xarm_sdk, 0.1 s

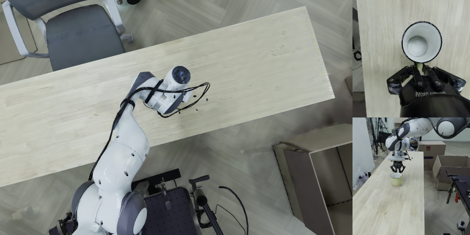R 604 -398 49, 0 23 -97, 100 -3 -1, 16. Camera 441 -403 1097, 4 -2 -100, -30 -95 0
arm.set_servo_cartesian([604.0, -398.0, 49.3, -179.5, -13.4, 88.4])
arm.set_gripper_position(159)

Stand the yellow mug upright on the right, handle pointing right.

arm.set_servo_cartesian([613.8, -398.7, 51.3, -179.9, -12.9, 89.0])
arm.set_gripper_position(0)
